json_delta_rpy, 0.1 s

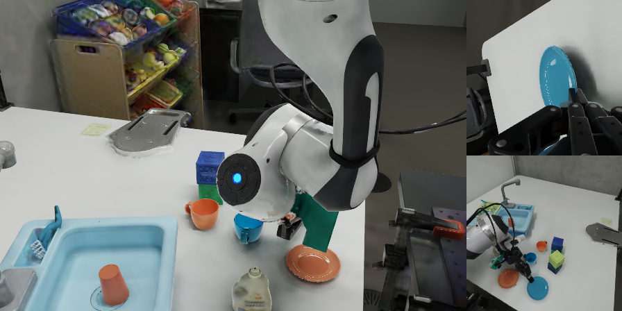R 376 -220 37, -23 -73 -64, 19 62 -77, 2. Camera 340 492 569, 22 -84 -50, -97 -25 0

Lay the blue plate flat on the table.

{"arm": {"position": {"x": 0.1, "y": -0.4, "z": -0.1}, "grip": 0.24}}
